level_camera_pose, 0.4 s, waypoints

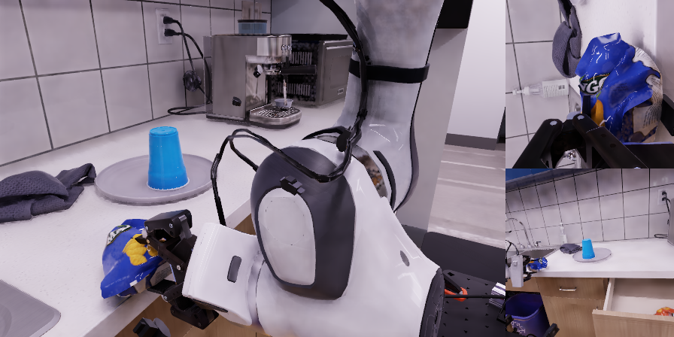R -138 283 393, -78 27 57, 22 96 -16, 65. Camera 317, 0 36 93, 100 0 0
R466571348422527557522596484065

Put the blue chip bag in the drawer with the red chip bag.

R466567348422527557522596484062
